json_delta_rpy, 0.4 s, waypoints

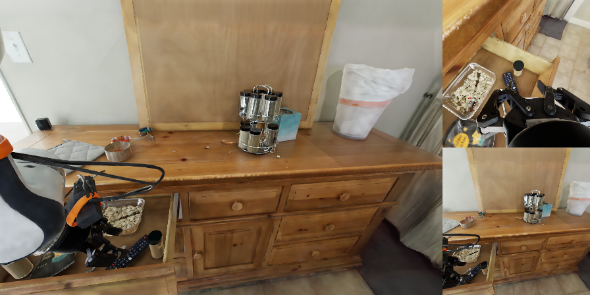R 380 -53 -104, 42 -43 -80, -74 -68 -2, 70. Camera 98 -328 369, 88 5 -48, 8 -100 5

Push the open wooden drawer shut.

{"arm": {"position": {"x": -104.4, "y": 57.3, "z": 17.1}, "rotation": {"roll": 13.0, "pitch": 9.0, "yaw": 10.8}, "grip": 0.79}}
